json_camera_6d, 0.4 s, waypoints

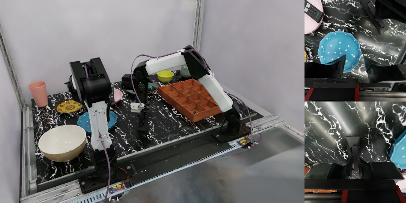R -53 81 1174, -6 98 21, -99 -7 7, 16. L -229 69 1111, 49 35 80, 74 33 -59, 61. Camera 705, 0 -86 -51
{"right": {"position": [-0.053, 0.081, 1.174], "rotation": [-0.088, 0.209, -0.974, -0.995, -0.073, 0.074], "gripper": 0.016}, "left": {"position": [-0.229, 0.069, 1.111], "rotation": [0.467, -0.879, 0.098, 0.739, 0.327, -0.589], "gripper": 0.061}}

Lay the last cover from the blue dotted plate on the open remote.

{"right": {"position": [-0.048, 0.076, 1.154], "rotation": [-0.126, 0.346, -0.930, -0.992, -0.073, 0.107], "gripper": 0.002}, "left": {"position": [-0.229, 0.070, 1.111], "rotation": [0.467, -0.879, 0.098, 0.738, 0.327, -0.590], "gripper": 0.062}}
